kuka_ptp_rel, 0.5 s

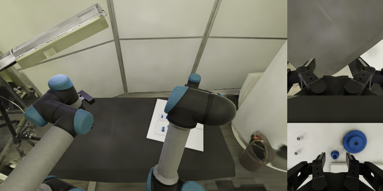R joints -206 -61 99 -127 -90 -8, 612 -402 63, 0 0 -100, -31 -95 0, 44. L joints -204 -117 115 -90 -90 17, 331 247 320, 2 -2 -100, -66 -75 0, 85. Camera -113 -48 970, 69 -2 -72, -5 -100 -2

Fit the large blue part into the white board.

R: PTP_REL {A1 -0.88, A2 0.66, A3 -0.93, A4 0.26, A5 0.00, A6 -0.88}
R: GRIP(44.2)
